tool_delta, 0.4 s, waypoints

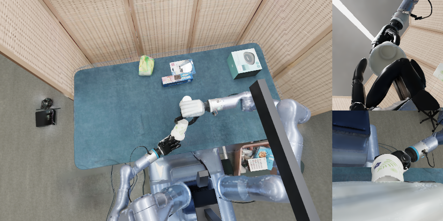R 77 831 182, -30 70 -64, -91 -41 -2, 53, tips -21 87 126, -34 130 142, -36 73 93, -45 82 72, -60 80 61. L 53 885 134, 30 -71 64, 52 69 51, 87, tips 34 73 134, 45 148 136, 41 79 82, 52 86 67, 65 83 53. Camera 1113, -1 96 28, 100 1 0

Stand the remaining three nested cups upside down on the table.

R498497493501500500495 L499500464500499500507t500501500i500499500
